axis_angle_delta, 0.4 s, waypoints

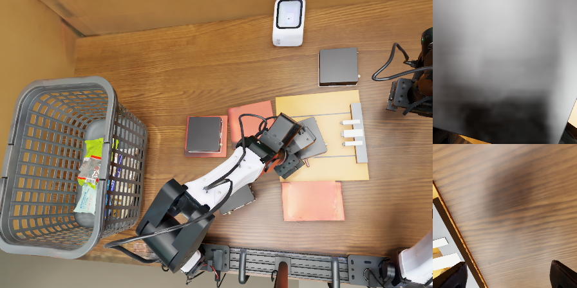R 388 -288 108, 0 0 -100, -26 -97 1, 61. L 293 -7 21, 16 -27 -95, -81 -59 3, 69. Camera 145 -11 858, 21 24 -95, 4 -97 -24

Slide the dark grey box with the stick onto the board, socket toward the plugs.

right position: 0.0 0.0 0.0; rotation: 0.07 0.93 -0.36 0.1; gripper: 6.0
left position: 1.7 0.3 0.7; rotation: 0.10 -0.30 -0.95 5.7; gripper: 6.8
